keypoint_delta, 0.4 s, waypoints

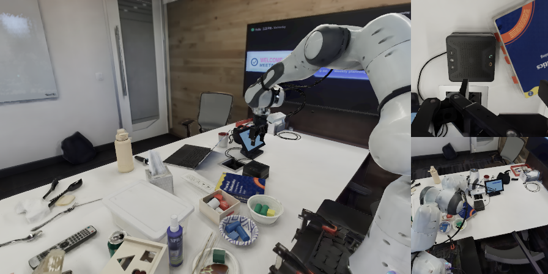R 289 415 1034, 0 100 0, -69 0 -72, 87. Camera 647, 1 35 94, 100 -2 0

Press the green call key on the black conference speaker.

done
